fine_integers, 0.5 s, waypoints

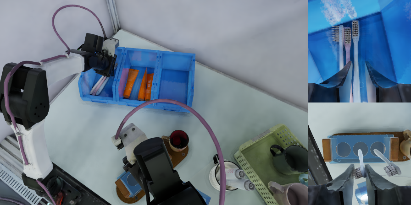R 203 46 213, 20 60 -78, 94 -33 -1, 16. L 495 427 28, 57 7 -82, 13 -99 0, 19. Camera 149 -28 770, 38 24 -89, 52 -86 -2
20285,4566,21290,-21551,-15231,-7550,1609,49522,42736,2834,-29551,-1880,-9319,1853

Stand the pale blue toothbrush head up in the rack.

20410,4326,20876,-21583,-15228,-7536,0,49142,42640,2129,-29694,-1913,-9042,1768
